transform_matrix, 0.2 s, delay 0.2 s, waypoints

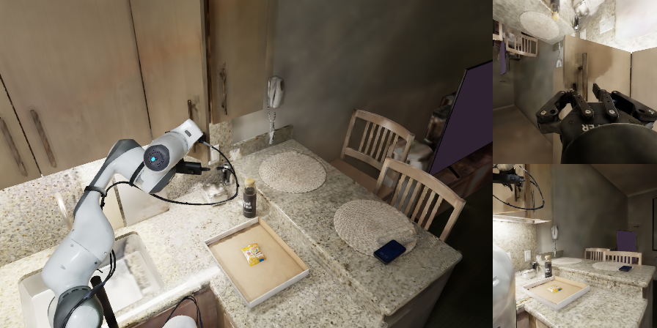R 342 485 717, 66 68 -33, -71 70 1, 44. Camera -152 -501 1354, 48 66 -58, 80 -59 0
matrix: -0.234 -0.713 0.661 0.342 -0.226 0.702 0.676 0.485 -0.945 0.009 -0.326 0.717; gripper: 0.044

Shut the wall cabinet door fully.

matrix: -0.197 -0.771 0.605 0.407 -0.243 0.637 0.732 0.518 -0.950 -0.002 -0.313 0.727; gripper: 0.043
